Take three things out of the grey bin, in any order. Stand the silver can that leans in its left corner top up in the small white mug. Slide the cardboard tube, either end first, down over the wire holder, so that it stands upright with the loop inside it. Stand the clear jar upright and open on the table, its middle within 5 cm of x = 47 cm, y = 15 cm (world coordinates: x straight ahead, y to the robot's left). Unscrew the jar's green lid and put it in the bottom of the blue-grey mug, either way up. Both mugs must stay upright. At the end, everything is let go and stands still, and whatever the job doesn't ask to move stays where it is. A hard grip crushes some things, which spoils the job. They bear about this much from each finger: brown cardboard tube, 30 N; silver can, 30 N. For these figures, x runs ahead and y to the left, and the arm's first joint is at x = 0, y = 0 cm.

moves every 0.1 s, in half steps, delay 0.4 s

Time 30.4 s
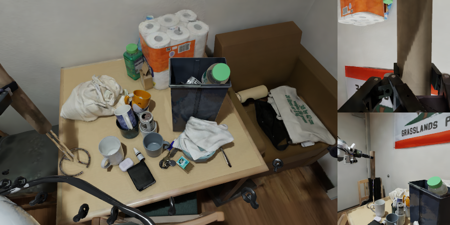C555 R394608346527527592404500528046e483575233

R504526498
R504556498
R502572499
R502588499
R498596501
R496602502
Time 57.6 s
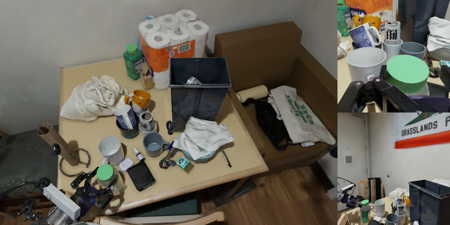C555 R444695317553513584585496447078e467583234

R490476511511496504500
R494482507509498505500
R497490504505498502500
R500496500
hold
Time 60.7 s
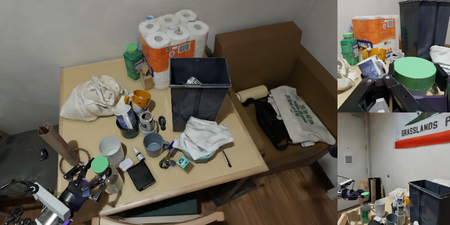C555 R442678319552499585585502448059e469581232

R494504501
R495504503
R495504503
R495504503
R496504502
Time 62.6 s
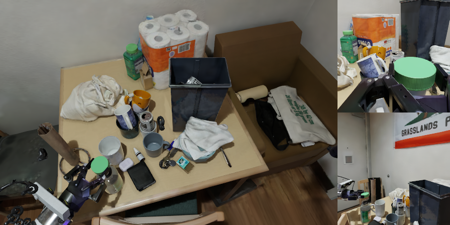C555 R441679319553500585585500447059e470581232

R592478479471528589490
R594484473470528587490
R592488470469528585490
R589492469469528583490
R585496469469526583490
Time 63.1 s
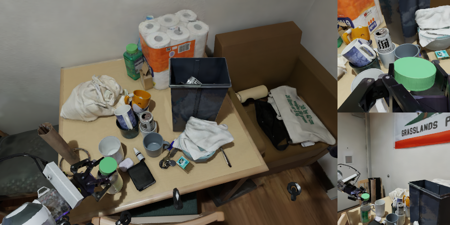C555 R449681319558538572570521432059e487573226

R587502472469526583490
R586510475468526582490
R593522481468524582490
R597534485470524581490
R599546493470526583490
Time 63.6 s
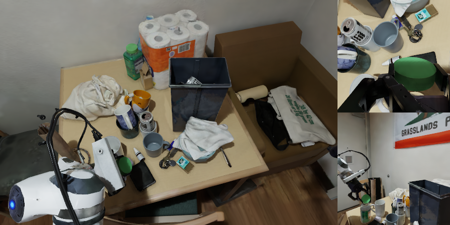C555 R463679317538578549537536414059e514570215

R597552499470526583490
R587558501470526583490
R574560503470524583490
R552572502474518572490
R537580507478514561490
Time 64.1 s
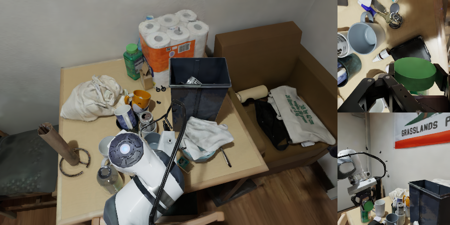C555 R479683319502596528505528404059e533574207

R510598506487506539490
R492612506494500520490
R478624504497496508490
R472630502e521538620
R481614502e516538605
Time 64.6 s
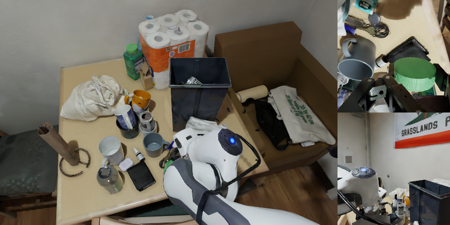C555 R498698321457589513476503403059e551582214

R487594502501494497490
R490562502504494498490
R491542504504494500490
R490524502505494502490
R490512502504494505490
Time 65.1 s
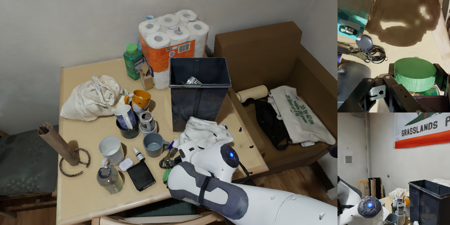C555 R496721321451587511474498403059e557588232

R489504501504494505490
R487500502504494505490
R489500501504492503490
R488500499504492503490
R488500499504494503490
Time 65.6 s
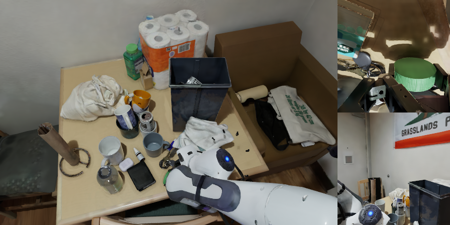C555 R497728322453587511474498403059e557591239

R491500500
R495500498
hold
hold
hold
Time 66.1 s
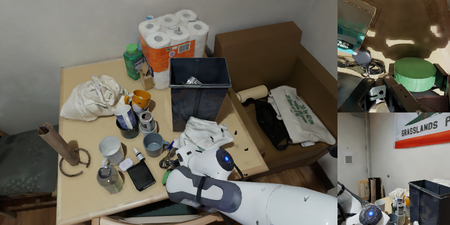C555 R495728322452587511476500403059e558592239

R504500498
R504500498
R504500498
R504500498
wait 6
R499500498500500500514
R499500498500500500513
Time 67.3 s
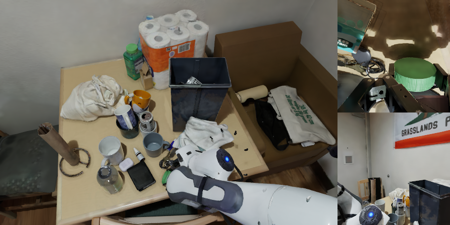C555 R495728322451586511477500403059e559593239

R499500498500500500513
R499500498500500500509
hold
hold
hold
hold
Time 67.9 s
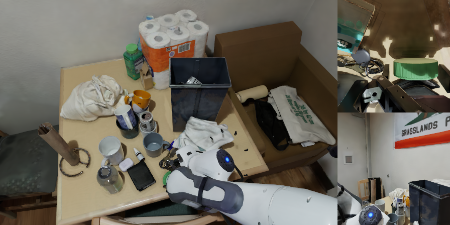C555 R495728322451586511477500403071e559593239

hold
hold
hold
R500472500
R503446501
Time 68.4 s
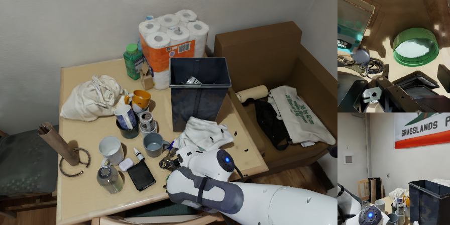C555 R495728322451586512477500403072e559592238

R512440497493506481500
R524448486484512461500
R534464477474518441500
R537476471469520429500
R548484471467522421500
R558486473469524415500
R555492481476520434500
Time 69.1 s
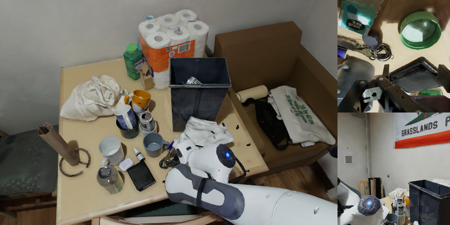C555 R495719324455588514475503403072e554587233

R547498487483516455500
R536502492488512475500
R526498494492510488500
R514496498494510496500
R508494498495508498500
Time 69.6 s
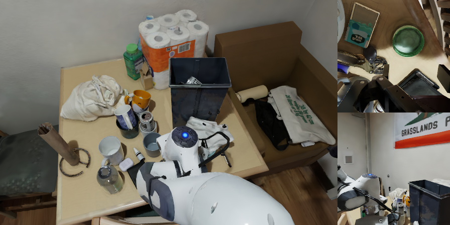C555 R499715321493600504468501405072e522573232

R500494500496506500500
R496494500
R494496501
R496498500
R497500499
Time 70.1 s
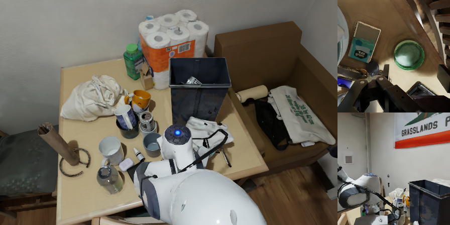C555 R503715320501600501465501406072e514572233

hold
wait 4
R496514497498500501460
R498524496500500500460
R502546499501498497460
R512560503504496489460
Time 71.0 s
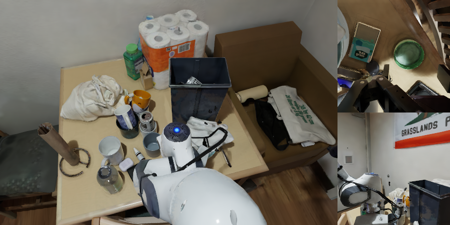C555 R503715320501600500463500407072e513572233

R527576505504494485468
R537582504502494481478
R538576506503496483487
R535560512505496487500
R528548513504496489500
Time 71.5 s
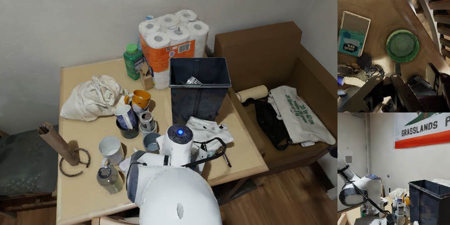C555 R498718319493600498462496408038e502572236

R526532512505498491500
R526522512504498494500
R525516510506498493500
R525516506504498494500
R524516504504498494500
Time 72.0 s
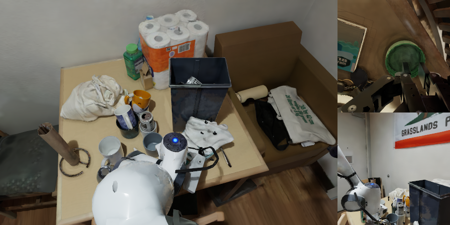C555 R500729318498600497463497407020e487577243

R524516504504498494500
R523516502503498492500
R520514500501498493500
R516516497501498493500
R514516493499498494500
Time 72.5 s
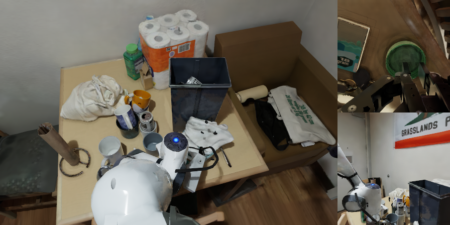C555 R500729320497600498463498407020e487578244

R514516491499500494500
R511516490
R510516489
R509516487
R509516487
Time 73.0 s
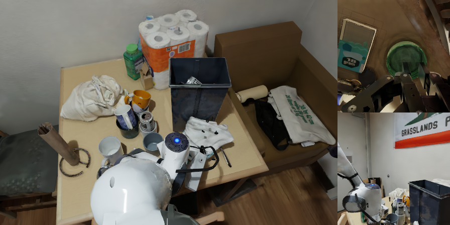C555 R501729321498600501463500407020e486578245

R508516485
R506502493496500495493
R504490498496500495493
R507488501496500495494
R512488503
R511488504
R512488506
R507488506
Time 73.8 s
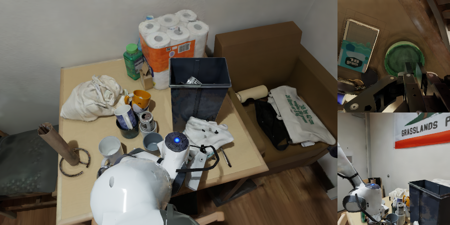C555 R502729322499600501463501407013e486578245

R504488503
R500490500
R499490498
R496490497
R496490497
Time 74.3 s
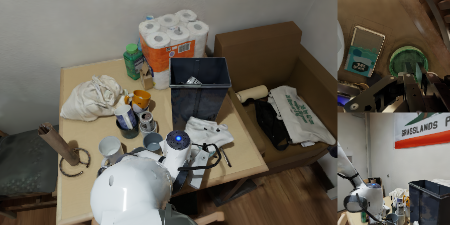C555 R505728323501600501464501407013e485579245

R496490500
R493492499
R490494498
R492496497
R494498496
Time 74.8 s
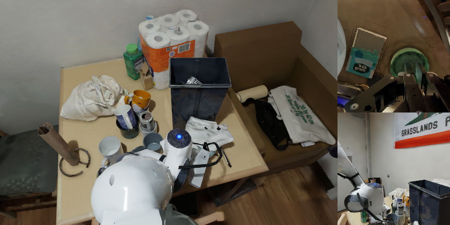C555 R506728323501600500464500407013e485579245

R496498497
hold
hold
hold
R500502496
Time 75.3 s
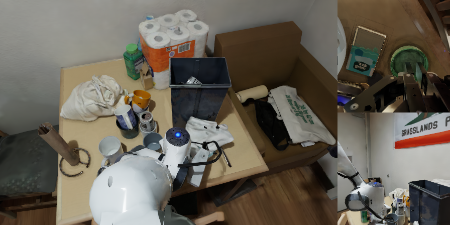C555 R505727323501600499463500407013e485579245

R501502497
hold
hold
hold
hold
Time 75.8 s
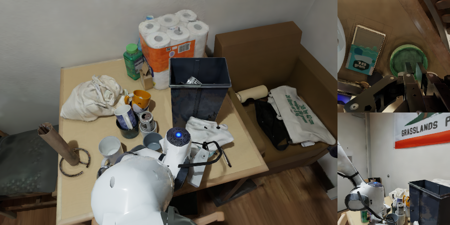C555 R504727323500600499463499407013e486578244

R504506505
R506510508
R506512508
R505516511
R503520512
R504522514
R507524514
R510522517
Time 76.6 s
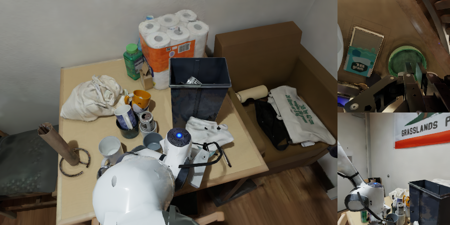C555 R505727322500600498463499407013e486578245

R510518517505498496500
R510514517505498496500
R509512518505498496500
R509512518505498496500
R510512517
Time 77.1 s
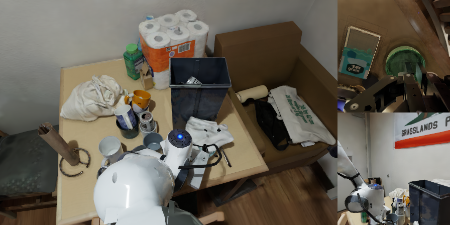C555 R504729322499600498462497407013e486579246

R509510514
R509508509
R504504505
hold
hold
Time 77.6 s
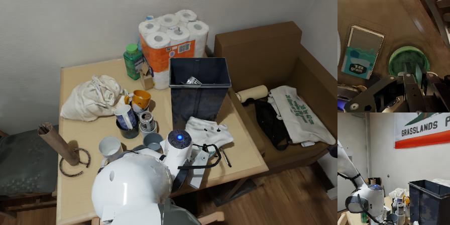C555 R504730323499600499463499407013e485580247

hold
R497496499
R497498499
R497498499
R497498499
